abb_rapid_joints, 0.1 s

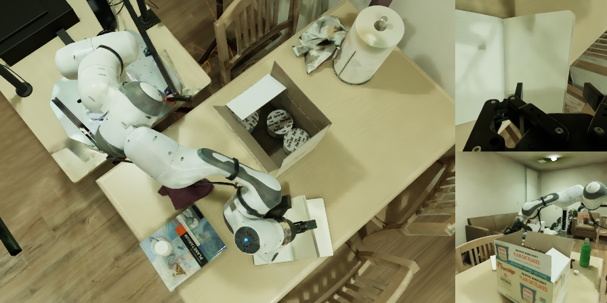R joints -21 56 38 -74 3 138 26, 804 167 149, 23 53 -82, 40 71 58, 87. Camera 737 -87 1401, -22 18 -96, 64 77 0
MoveAbsJ [-20.7,55.8,38.0,-74.3,3.3,138.3,25.8], vmax, fine, tool0;
g_MoveTo 87.4;

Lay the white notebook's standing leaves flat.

MoveAbsJ [-20.7,55.7,37.9,-74.6,3.1,138.2,25.9], vmax, fine, tool0;
g_MoveTo 87.6;
